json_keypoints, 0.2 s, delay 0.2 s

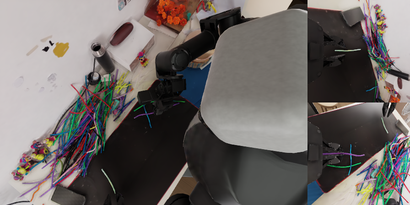R 231 28 60, 7 37 -92, 80 -58 -17, 5. L 169 462 44, 61 -31 -73, -45 -89 0, 29. Camera 175 117 863, 11 -15 -98, -82 -57 0
{"right": {"points": [221.6, -17.2, 171.3, 220.5, 34.9, 62.5, 240.6, 20.4, 58.2]}, "left": {"points": [95.5, 499.2, 131.6, 157.7, 440.2, 44.2, 180.0, 484.2, 44.2]}}

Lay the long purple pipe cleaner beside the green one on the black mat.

{"right": {"points": [217.7, -14.6, 159.6, 219.0, 36.1, 50.4, 234.9, 24.5, 47.0]}, "left": {"points": [96.7, 499.9, 120.3, 159.7, 442.8, 32.8, 179.8, 481.9, 32.8]}}
